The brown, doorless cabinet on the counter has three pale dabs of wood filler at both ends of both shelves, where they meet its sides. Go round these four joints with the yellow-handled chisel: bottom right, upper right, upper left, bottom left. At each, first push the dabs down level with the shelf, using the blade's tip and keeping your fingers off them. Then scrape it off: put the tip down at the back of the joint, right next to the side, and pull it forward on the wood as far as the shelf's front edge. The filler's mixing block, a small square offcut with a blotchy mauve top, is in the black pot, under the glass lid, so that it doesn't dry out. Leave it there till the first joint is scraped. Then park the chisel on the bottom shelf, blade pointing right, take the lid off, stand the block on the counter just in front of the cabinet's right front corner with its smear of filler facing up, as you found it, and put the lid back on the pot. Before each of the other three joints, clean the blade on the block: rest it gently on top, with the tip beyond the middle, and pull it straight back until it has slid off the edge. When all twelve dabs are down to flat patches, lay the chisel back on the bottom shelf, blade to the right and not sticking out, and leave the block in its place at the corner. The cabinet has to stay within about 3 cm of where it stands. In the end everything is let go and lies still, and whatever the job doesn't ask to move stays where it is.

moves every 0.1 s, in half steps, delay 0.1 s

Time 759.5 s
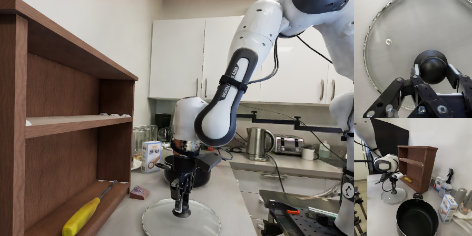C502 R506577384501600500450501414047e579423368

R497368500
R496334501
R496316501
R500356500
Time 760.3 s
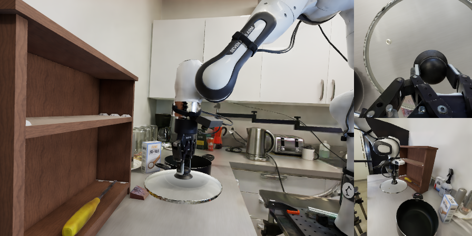C502 R505547388502600498450500413047e598413366

R513458598
R511472602
R508478599
R503480596
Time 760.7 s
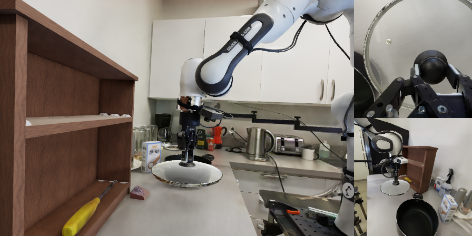C502 R510543404501600499450499414047e601412369

R500484596
R497486599
R496488598
R494488599
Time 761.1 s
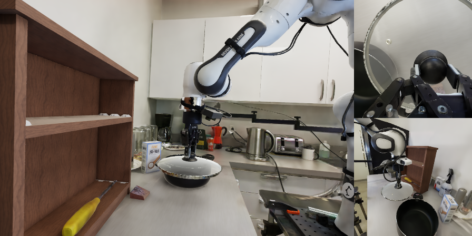C502 R512543416501600499450500413047e601413371

R491488599
R490488598
R491488599
R491488599
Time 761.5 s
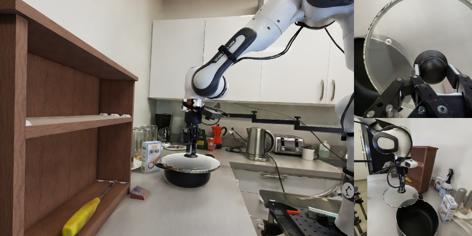C502 R515543432501600500450500413047e598415376

R491488599
R491488602
R491490602
R491490602
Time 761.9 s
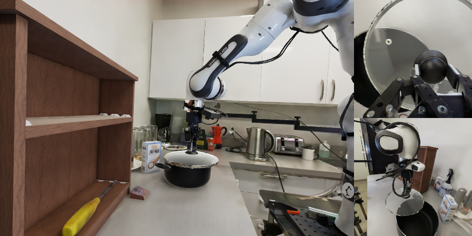C502 R517543446501600499450500413047e595417380

R490494600
R487496595
R483494571
R479504558
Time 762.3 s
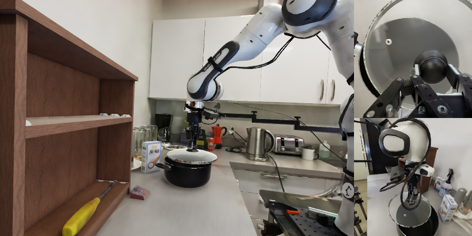C502 R519544458501600499450500413047e592420384

R476508547
R476506535
R476508533
R476508530
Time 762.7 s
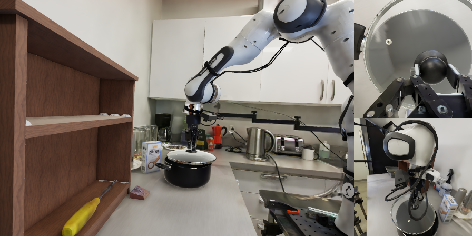C502 R518547464502600499450500413047e588424388

R476506527
R477504525
R477500520
R477498520
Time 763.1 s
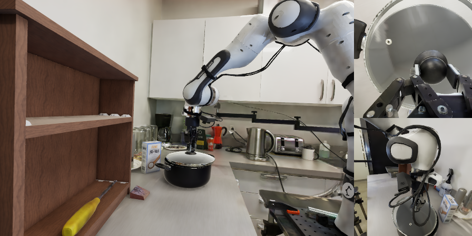C502 R518550466502600499450500413047e586426389

R477500520
R477498520
R477494517
R479490513
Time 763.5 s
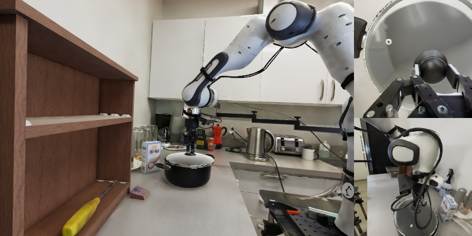C502 R518551468503600499450500413047e585427390

R479486510
R480484508
R480486508
R480486508
R482486507
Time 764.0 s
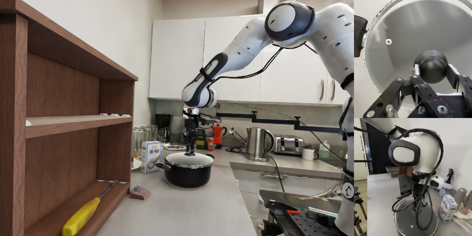C502 R517551468502600499450500413047e585427391

R484488507
R489492506
R494496503
hold
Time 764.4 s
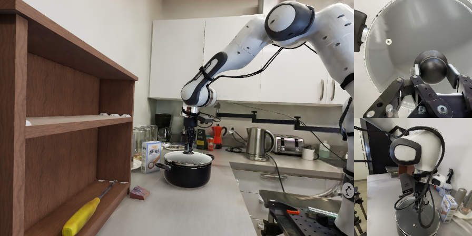C502 R515550469500600500450500413047e585427391

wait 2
R501502501
R501504504
R501510504
R501516504
R500516503
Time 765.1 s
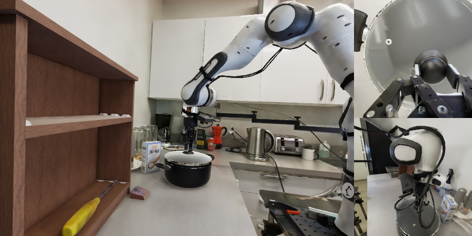C502 R515550469500600500450500414047e585428391

R499520501
R499522501
R499518501
R499518501
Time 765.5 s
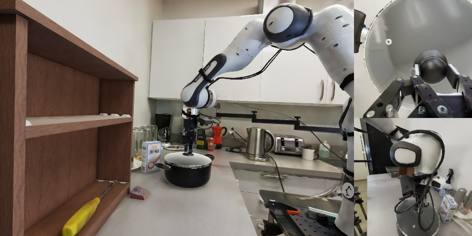C502 R515552469500600500449500414047e584428392

R501518501
R501516501
R501518501
R501524501
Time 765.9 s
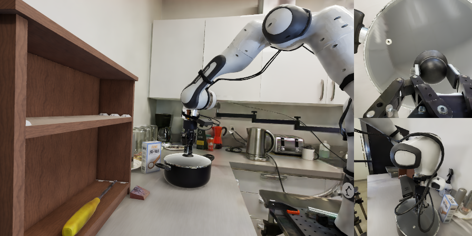C502 R515553470500600500449500414047e584429392

R501526499
R501526499
R501524499
R500500500
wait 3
R500500500500500500516
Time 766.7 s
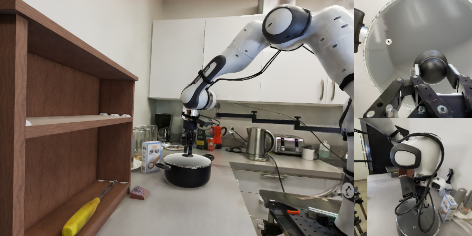C502 R515553470500600500449500414047e584429392

R500500500500500500516
R500500500500500500516
R501502499500500500510
R507508493
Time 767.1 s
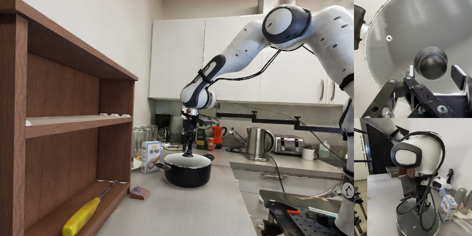C502 R514552471499600501449500414063e584429392

R510510493
R510510493
R508510492
R507508493
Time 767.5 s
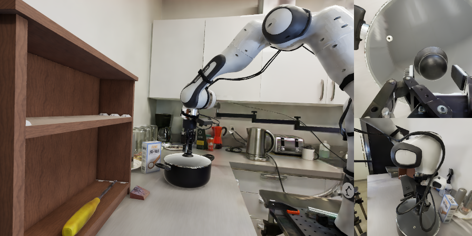C502 R514553470499600501449500414063e584429392

R504504496
hold
R499474501500500500487
R499450501500500500487
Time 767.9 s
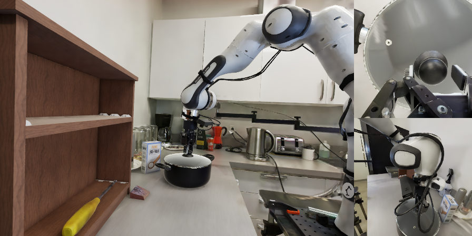C502 R515553470500600500449500414061e584429392

R493424476501506504489
R490404450501514507500
R487424422504520510500
R492452398504526513500
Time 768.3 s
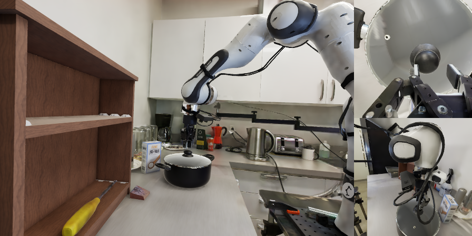C502 R513545468496600501446499416049e587425389

R494480393506528514500
R496498394507528516500
R496504394507528516500
R494504398507530516500
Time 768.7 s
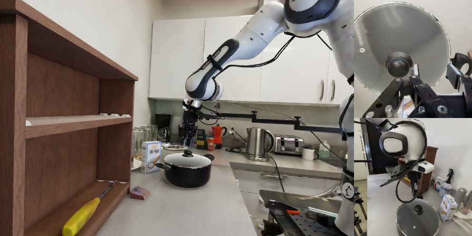C502 R510542453490599503436496423049e593419382

R492500398507530516500
R490496400508530517500
R489496404508528517500
R489496404508528517500
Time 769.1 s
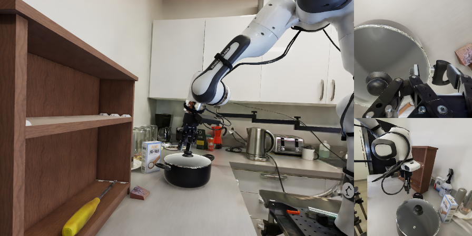C502 R507544438483598508426493433049e596416376

R486496404507528518500
R483498407507528518500
R480498407507528518500
R476500408507528518500
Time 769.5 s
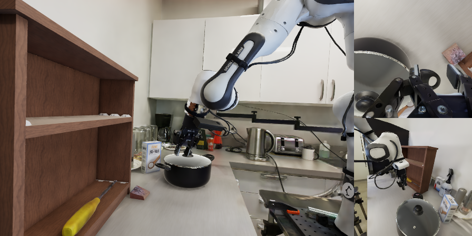C502 R503546422476596515417488445049e599414372

R475500412507528518500
R473502414506530520500
R469502415506530520500
R466504418504530518500
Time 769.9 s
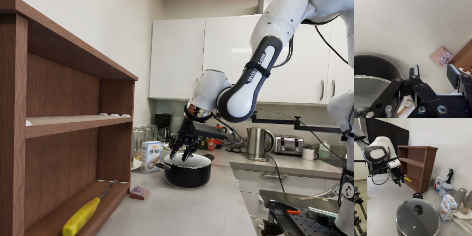C502 R500547410471593521412483455049e598413368

R459510419506530520500
R452514421507530518500
R445516428508530520500
R434514433510530518500
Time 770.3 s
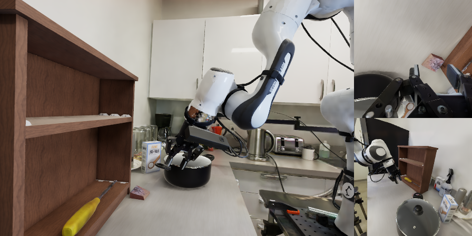C502 R497548395467591526408475468049e596414362

R428512436511528520500
R426512441514528520500
R425510442516528518500
R425510442517528520500
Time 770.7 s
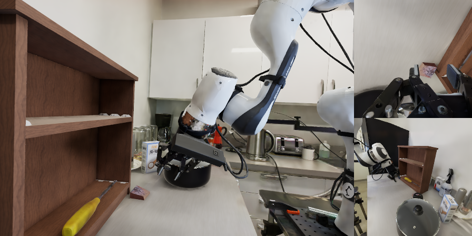C502 R491552381464588532407468482049e590417350

R424506443517528520500
R418506446517526520500
R412506449516524518500
R412508455516522516500e466564398
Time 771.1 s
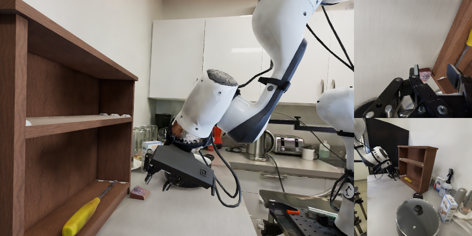C502 R483555369462583541408461495049e585423335

R405512459513518513500e460570409
R397514462514514511500
R411510473514508508500
R405512482511504506500
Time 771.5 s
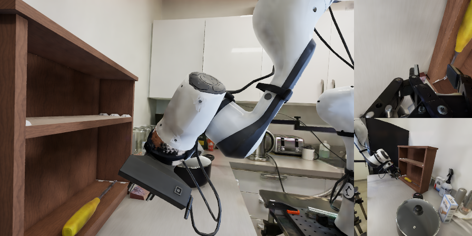C502 R474557363462581546410456503049e581430327

R401512489510502504500
R412508494508500503500e458556480
R412508497507498501500e456556484
R418510494507498501500
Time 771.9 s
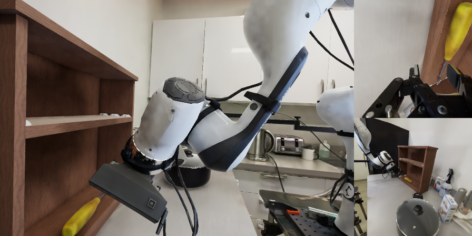C502 R463559361462579548411454504049e575437323

R422512490507496499500
R429510491507496499500
R443506494507498499500
R451504496
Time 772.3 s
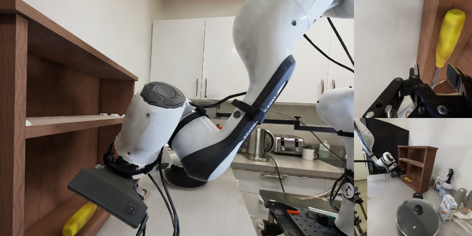C502 R456561360461578549411454504049e571442322

R456502493
R459502493
R460502491
R462504493
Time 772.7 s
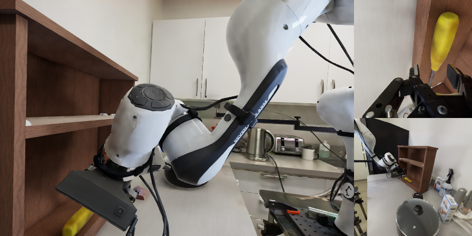C502 R452562360461578549411454504049e569444323

R462504493
R466504494
R472502494
R477500494
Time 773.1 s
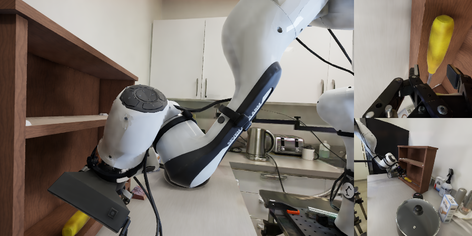C502 R449563360461578549411454504049e567446323

R482500493
R483498494
R486498494
R489500497
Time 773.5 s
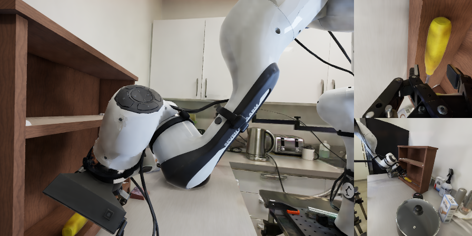C502 R448563359461578550411454503049e566447323

R494502500
hold
hold
hold
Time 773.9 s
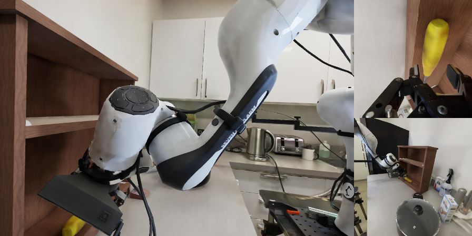C502 R446563359461577551411454502049e566448323

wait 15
R490512501
R480524503
R477526503
R470532507
R466534508501502501500
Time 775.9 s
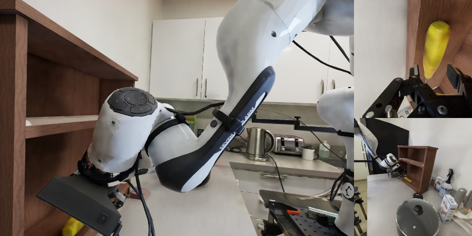C502 R446565359462578550411455503049e564450324

R466534508
R470528507
R475526506
R477524506
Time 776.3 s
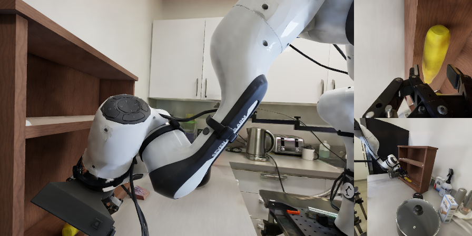C502 R443568360462578550411454504049e562452324

R479524504
R479524504
R480526506
R480526506
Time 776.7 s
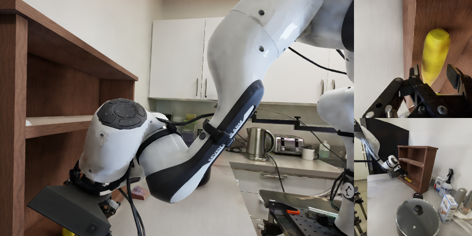C502 R442569360462578550411454504049e561454324

R483522506
R486518506
R487516504
R490514504
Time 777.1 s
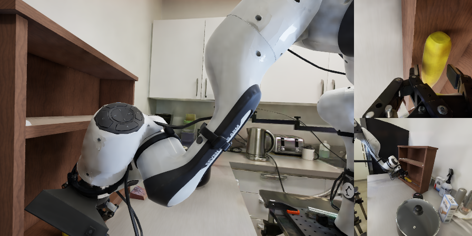C502 R441570360462578550411454504049e561456324

R490512504
R490512504
R490512504
R493510504
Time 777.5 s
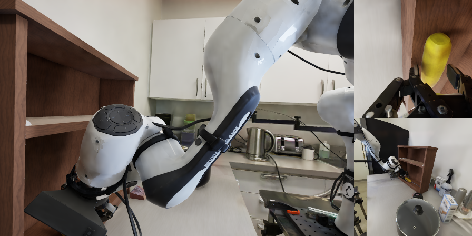C502 R440571360462577550411454503049e560457324

R496506501
hold
hold
R501504501
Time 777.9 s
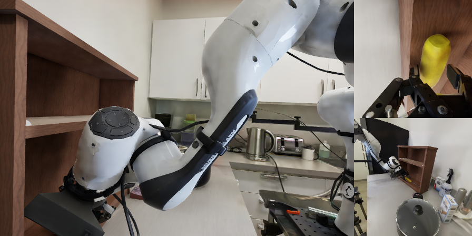C502 R439572360462577551411454503049e559458324

R503504500
R503504500499500499460
R503504500499500499460
R501502501499500499460
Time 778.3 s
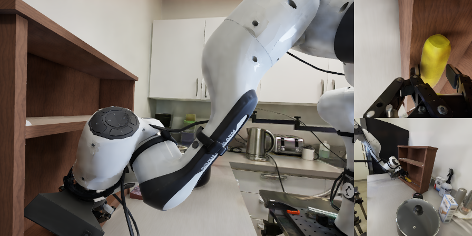C502 R439572360462577551411454503041e559458325

R501500501500500500465
R501500501500500500466
R501500501500500500466
R501500501500500500466
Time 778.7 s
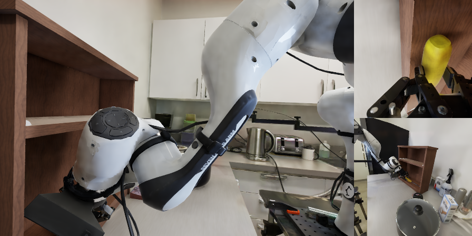C502 R439572360462577551411454503035e560457324

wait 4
R511486500
R520472500
R545464494
R572458490
R598452484
R613448477499498501490
R617446476
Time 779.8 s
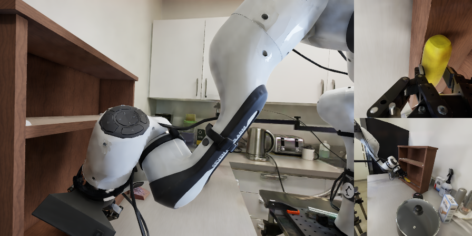C502 R448571359463577552410456502035e564453322

R620442485494492497490
R620438493492486494490
R616436500489482492490e582392520
R613430511484474487490e578382552
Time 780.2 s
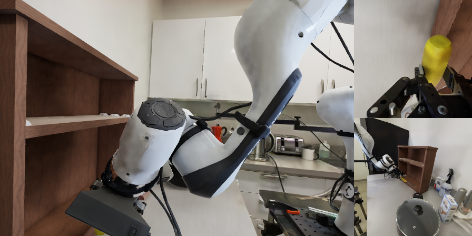C502 R462566358463579550409458498035e572443320

R612428516483464483490
R591438511484470484490
R591436514483466483490
R589434513480462480490
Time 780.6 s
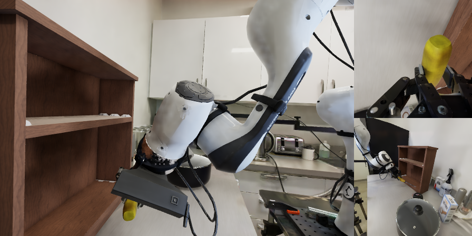C502 R472561362463583542407465488035e578433326

R593430517479456479490
R596426520476452476490
R598420518476450476490
R599416520477450477490
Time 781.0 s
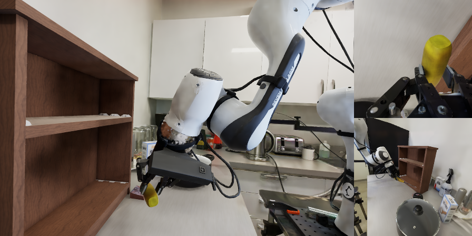C502 R484556368468591528408478468035e586421344

R599418523480452477490
R599424526480450477490
R595434533483450477490
R590440540484448479490
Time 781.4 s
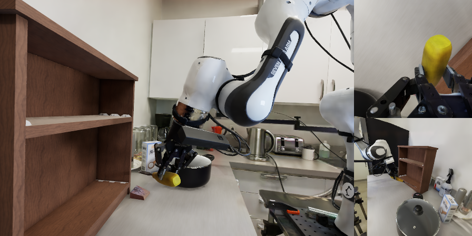C502 R495547374476596513415486449035e598413359

R583448552487448482490
R574454559489448486490
R555464541492462492490
R547470547492464492490
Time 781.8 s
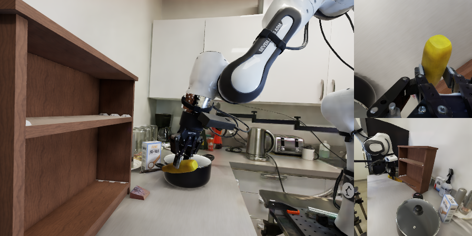C502 R503542383483598505428491431035e606410364

R544476555492462492490
R534478548492468494490
R531476562494466494490
R530472569494464494490
